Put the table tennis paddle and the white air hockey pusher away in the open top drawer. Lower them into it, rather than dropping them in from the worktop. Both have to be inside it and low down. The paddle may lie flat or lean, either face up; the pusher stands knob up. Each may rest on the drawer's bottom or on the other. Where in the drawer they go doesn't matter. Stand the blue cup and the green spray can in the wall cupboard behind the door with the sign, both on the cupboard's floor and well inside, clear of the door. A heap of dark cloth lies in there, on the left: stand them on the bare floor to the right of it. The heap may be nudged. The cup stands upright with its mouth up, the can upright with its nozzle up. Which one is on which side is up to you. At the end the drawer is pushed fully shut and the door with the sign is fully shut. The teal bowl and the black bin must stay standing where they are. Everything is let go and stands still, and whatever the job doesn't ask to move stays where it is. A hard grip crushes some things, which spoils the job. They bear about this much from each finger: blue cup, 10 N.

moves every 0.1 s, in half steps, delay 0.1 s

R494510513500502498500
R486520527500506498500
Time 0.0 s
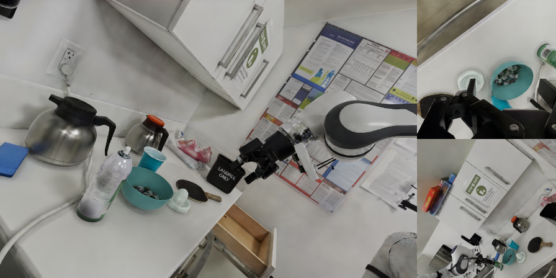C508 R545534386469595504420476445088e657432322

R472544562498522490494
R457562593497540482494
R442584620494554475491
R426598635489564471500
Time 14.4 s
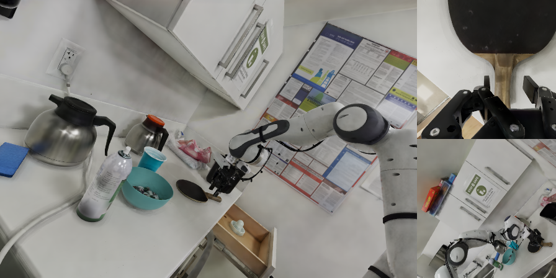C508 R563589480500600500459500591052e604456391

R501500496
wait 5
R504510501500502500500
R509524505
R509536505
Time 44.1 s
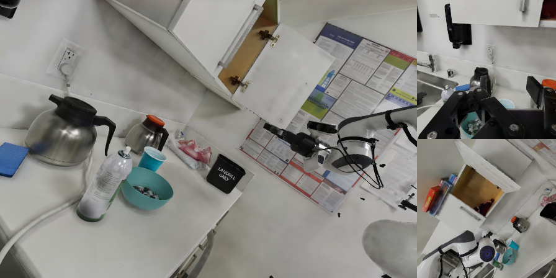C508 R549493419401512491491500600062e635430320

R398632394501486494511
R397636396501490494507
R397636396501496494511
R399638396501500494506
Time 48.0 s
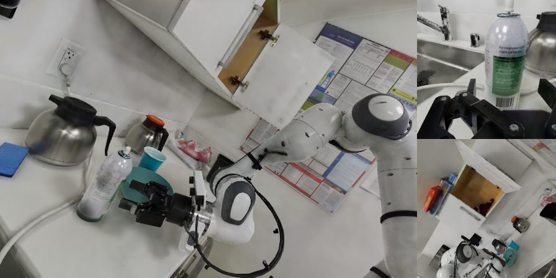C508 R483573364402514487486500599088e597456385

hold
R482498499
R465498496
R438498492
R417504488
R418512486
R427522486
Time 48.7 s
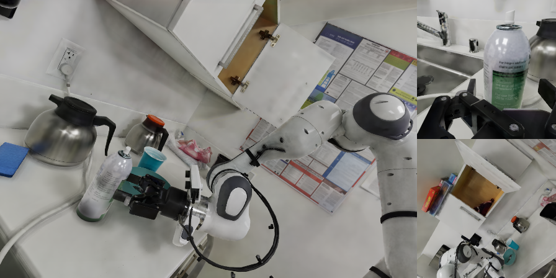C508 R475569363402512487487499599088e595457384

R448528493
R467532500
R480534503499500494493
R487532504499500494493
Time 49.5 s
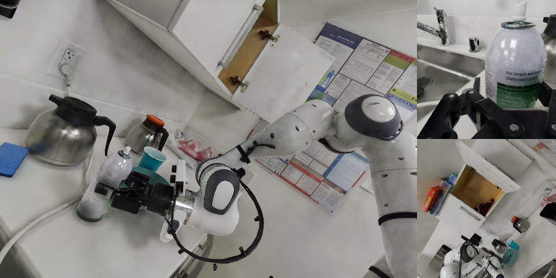C508 R469572362402514487487502599075e591461385

R500502502504500501460
R502498502504500501460
R504478499504498501460
R504460499502498502460
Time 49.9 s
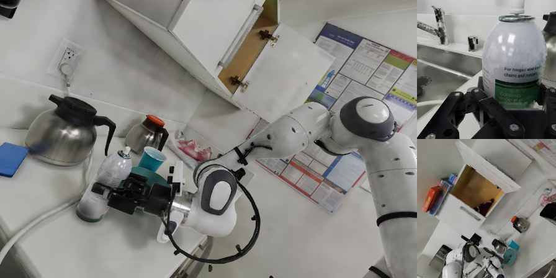C508 R469573363402514487487501599066e591462386

R508432509502500502460
R514406520502500502460
R519404529
R526414532
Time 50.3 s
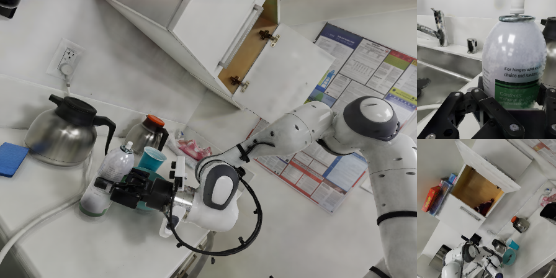C508 R468567365402515488488500599066e594460386

R528436520
R525454506
R519466495
R514472489
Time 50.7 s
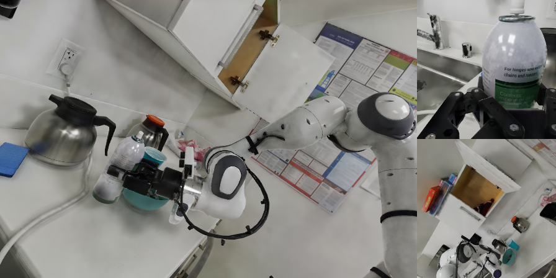C508 R470563369402515489489498599066e598455384

R512472490
R510470490
R509470492
R506472497
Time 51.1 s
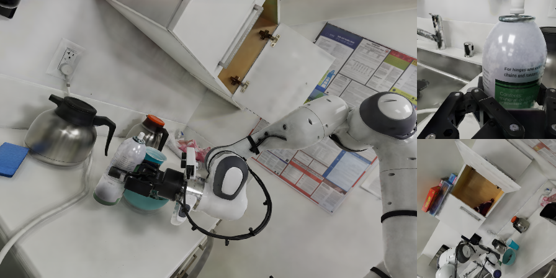C508 R471562368402516488488500599066e598453383

R504478497
R500486500
R498494498
hold
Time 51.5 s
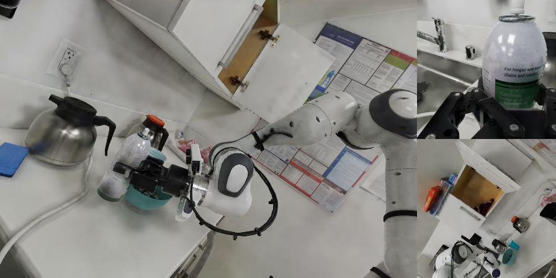C508 R472558368402515487487500599066e600451381

R496506501
R496508503
R497508505
R497508505
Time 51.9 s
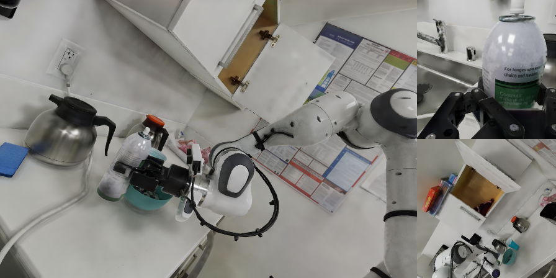C508 R472558367402514487487500599066e600451381

R496508503
R496506501
R496506501
R496504501
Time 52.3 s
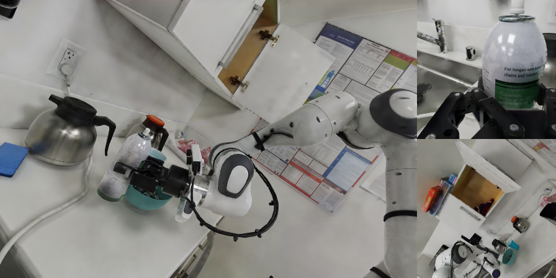C508 R472559367402514487487500599066e599451381

R494502503
R494500503
R494500503
hold
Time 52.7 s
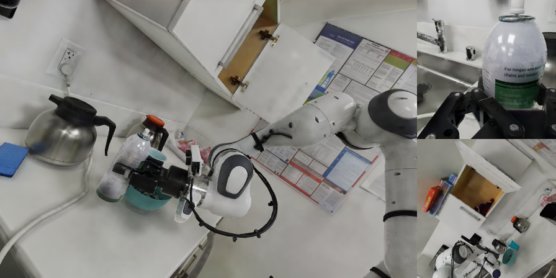C508 R471559368402514487487501599066e599451381

hold
hold
hold
hold
R508488513
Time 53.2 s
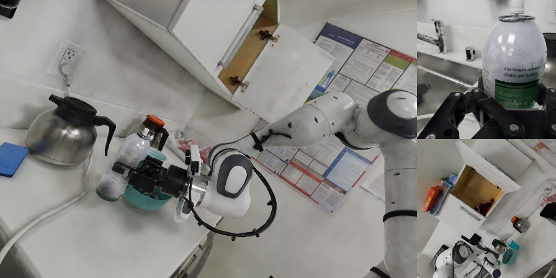C508 R471559368402514487487500599066e599451381

R517474526
R534440557
R551408585
R569376608
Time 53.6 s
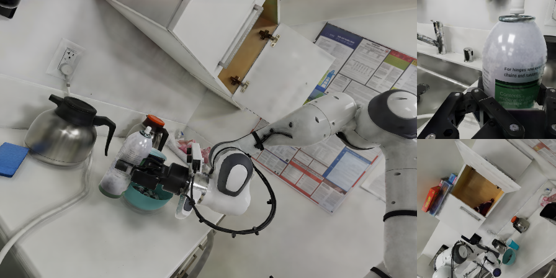C508 R472555374402512487487499599066e603449380

R587360615497502496490
R597356613499508492490
R602358606499514492490
R601362600498520490490
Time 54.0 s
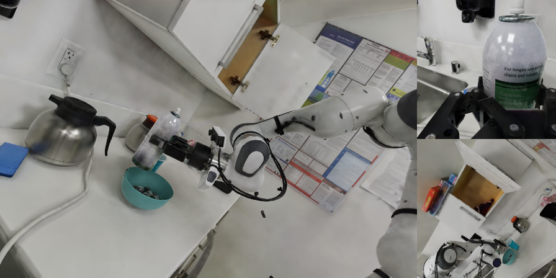C508 R480535395401510491490499600066e614439371

R600366596498524490490
R601370600498528490490
R600370607499530492490
R601370612497532492490
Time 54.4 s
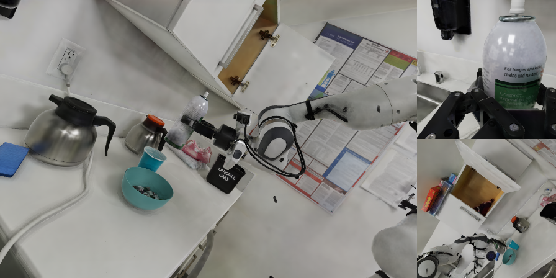C508 R491515411401511502502499600066e623431353

R599372615497532494490
R597372617495532495490
R593372618495534495490
R588370623495534497490
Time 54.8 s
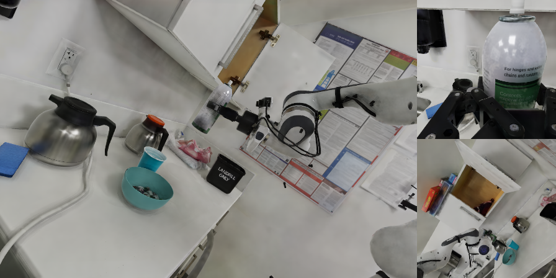C508 R503496429402512516516498599066e628429340

R584368623495534497490
R583370626496534499490
R581370630496534499490
R580370632496534499490
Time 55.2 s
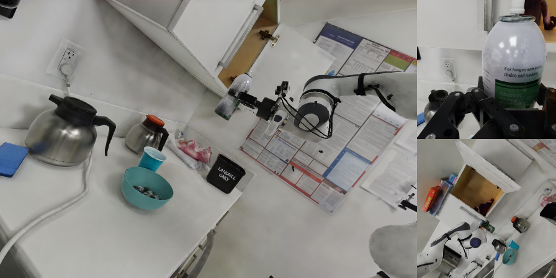C508 R514476446406513530530498595066e631429334

R578370635494536501490
R567370641494536501490
R556372647494536501490
R528382660494534503490
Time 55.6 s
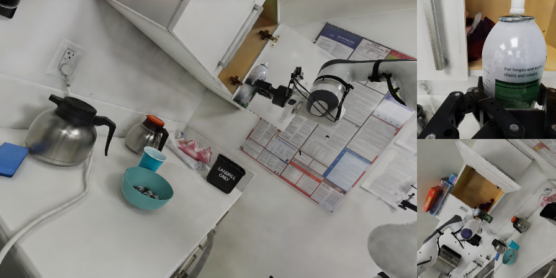C508 R524457464412514545545497589066e631429337

R504392674494534503490
R465416685495528505490
R431434690493524505490
R396460684493516507490
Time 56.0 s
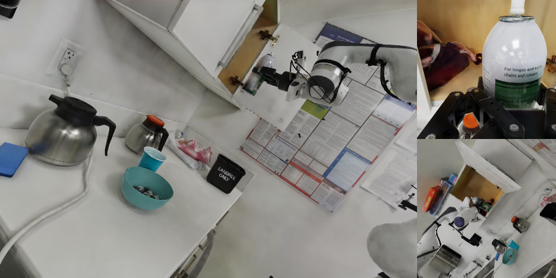C508 R522443484418516555555495583066e627431351

R373478678494512511490
R359492669496510513490
R355498661496510515490
R373502644498510514490
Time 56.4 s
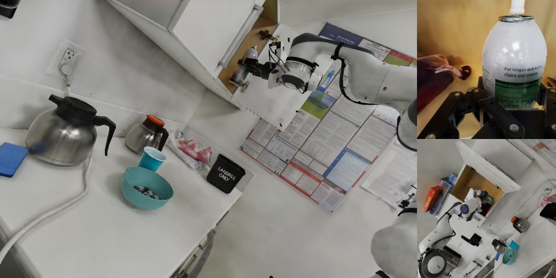C508 R502443504419519556557496582066e617441376

R390500625500510514490
R420498599502508514490
R440496577502506512490
R467500554502504512490
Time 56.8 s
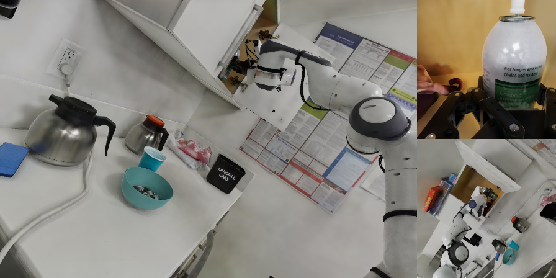C508 R487448517421518559559498581066e603455389

R488506539500502510490
R501498528499502508490
R508494521499502508490
R509494517499502506490
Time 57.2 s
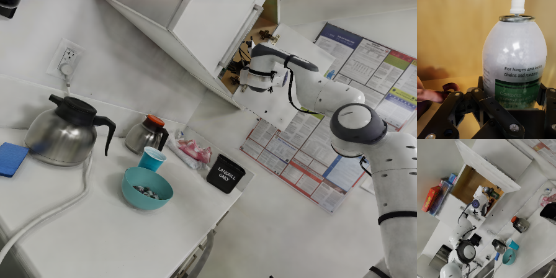C508 R484450520421516559560498580066e598462392

R509494515499502506490
R508494513499502506490
R508494513499502506490
R508494513
R508494511
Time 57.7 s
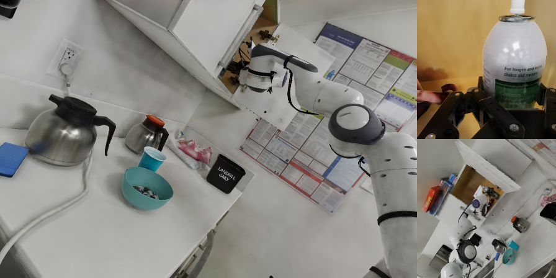C508 R485450521421515559560499580066e598463393

R505494507
R502494502
R500494498
R499496496
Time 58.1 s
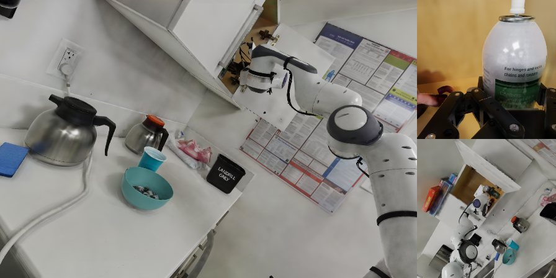C508 R485449522421514560560501580066e598464394

hold
hold
hold
hold
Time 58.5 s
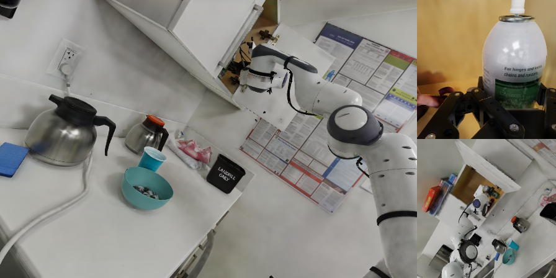C508 R485449522421514560560500580066e598464394

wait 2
R500502500500500498522
R500502500500500498522
R500502498500500498522
R500506498500500498514
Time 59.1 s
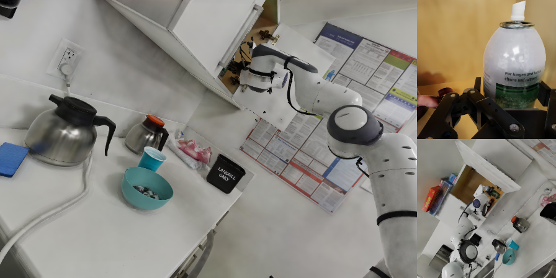C508 R486448522421513560560500580083e598464394

R498510498498500498505
R498510498
R514510487
R532510476
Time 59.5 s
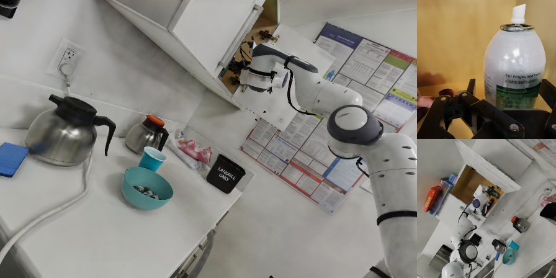C508 R485448522421513560560500580088e599462393

R556508458
R575504440
R597502418499496494500
R612504399499496492500
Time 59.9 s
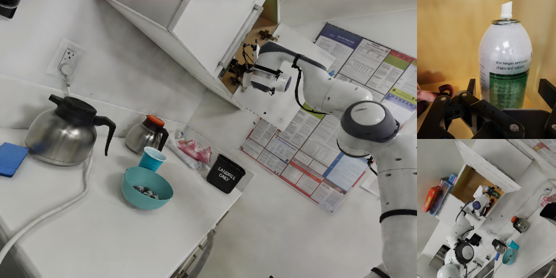C508 R493448518421511561561502579088e607454389

R633514378500492490500
R647524363500490488500
R645558353500474486500
R642586350499460484500
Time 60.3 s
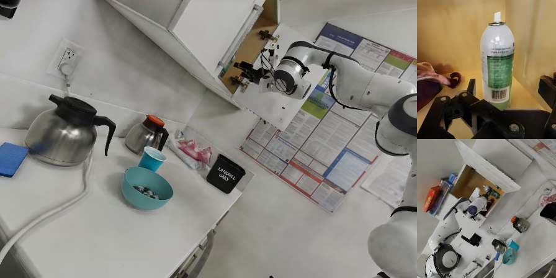C508 R510446503418510557557502582088e622439377

R618634360497450484500
R597666368495446485500
R558686387496444487500
R524688403496442489500
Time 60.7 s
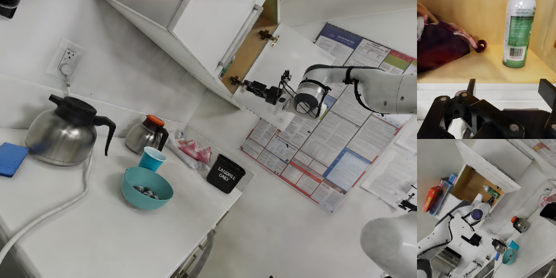C508 R525467486407517533534500594088e630432363

R491686422496440490500
R471682440497438492500
R458680457499436494500
R452682468499434496500
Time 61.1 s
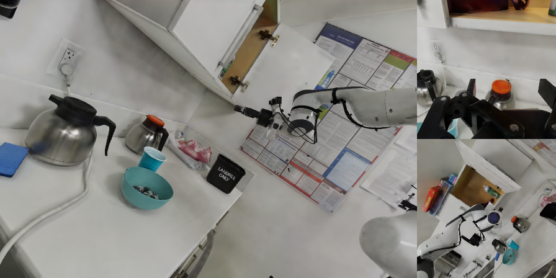C508 R523496474403525505505500600088e632435372

R447678477500434498500
R444676481500436500500
R445678485500436500500
R445678485500436500500
